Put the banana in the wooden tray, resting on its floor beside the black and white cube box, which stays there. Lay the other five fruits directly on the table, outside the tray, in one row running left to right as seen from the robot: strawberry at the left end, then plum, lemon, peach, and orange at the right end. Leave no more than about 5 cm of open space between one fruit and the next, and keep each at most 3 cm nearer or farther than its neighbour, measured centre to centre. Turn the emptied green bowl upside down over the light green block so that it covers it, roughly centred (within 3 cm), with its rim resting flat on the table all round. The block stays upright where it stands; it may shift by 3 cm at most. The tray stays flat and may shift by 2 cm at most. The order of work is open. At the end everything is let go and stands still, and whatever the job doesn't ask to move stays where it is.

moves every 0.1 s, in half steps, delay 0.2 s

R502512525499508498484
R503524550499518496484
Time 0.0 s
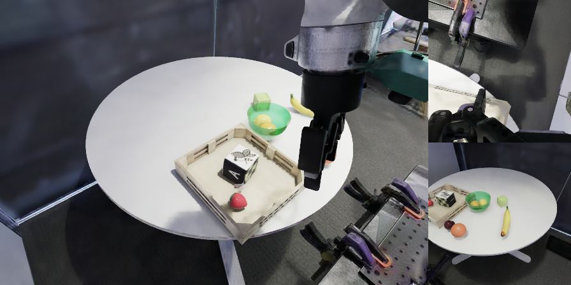C545 R544580304511594468441480422088e632466274

R508546599500534494486
R509564639501546491500
R509576664500554489500
R506580674500556487500
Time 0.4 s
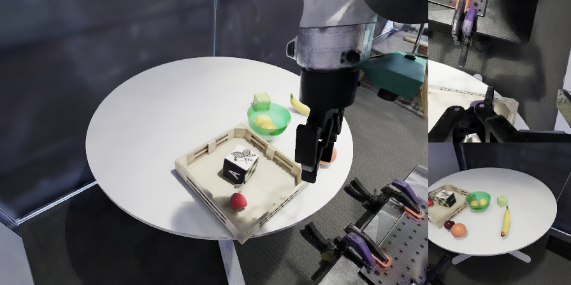C545 R545584311509594466434480428072e630466277

R501582678499558485500
R498582679499558485500
R498582679499558485500
R498584679499558485500
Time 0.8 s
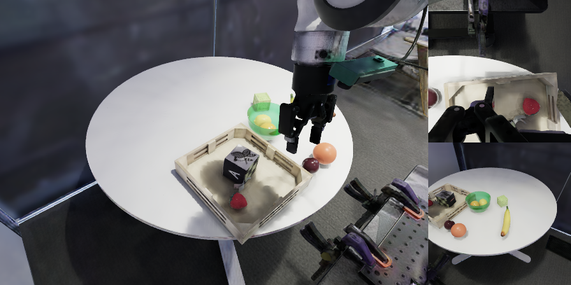C545 R548595335503593464415483450072e620468289

R498584679499558485500
R496584680497558486500
R494584680497560486500
R492586681496560489500
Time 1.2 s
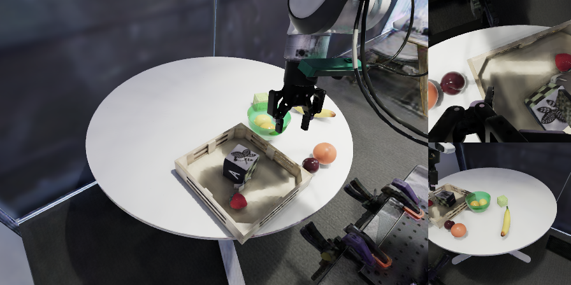C545 R551606360498593464403489476072e610474305

R491586677496560489500
R492584675497558491500
R492576656497552491500
R491566637495546491500
